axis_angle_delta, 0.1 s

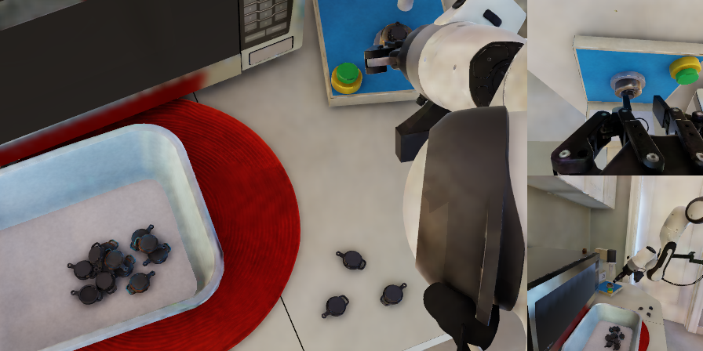R 716 -272 90, 65 -10 -75, 15 99 -1, 33. Camera 162 90 954, 45 -14 -88, -31 -95 0

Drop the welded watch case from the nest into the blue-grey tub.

position: -0.7 -0.6 0.1; rotation: 0.08 -0.97 0.22 2.1; gripper: 3.3
